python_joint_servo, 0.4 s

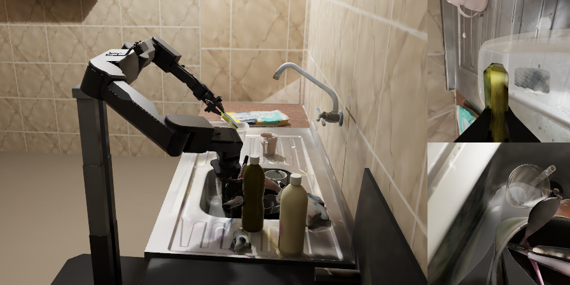R joints -66 32 87 -73 -18 67 7, 421 -121 36, -17 44 -88, 87 49 7, 7. L joints 56 -87 -91 101 9 -8 -6, 390 453 116, 71 -17 -68, -70 -11 -70, 11. Camera 536 -1773 789, -8 94 -34, 100 9 0
right.servo_j([-1.151, 0.558, 1.511, -1.280, -0.320, 1.171, 0.116])
right.gripper.move(0.007)
left.servo_j([0.978, -1.518, -1.588, 1.755, 0.159, -0.137, -0.097])
left.gripper.move(0.011)

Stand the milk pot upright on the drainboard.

right.servo_j([-1.173, 0.572, 1.506, -1.306, -0.396, 1.197, 0.177])
right.gripper.move(0.000)
left.servo_j([0.918, -1.431, -1.629, 1.672, 0.133, -0.033, -0.078])
left.gripper.move(0.000)
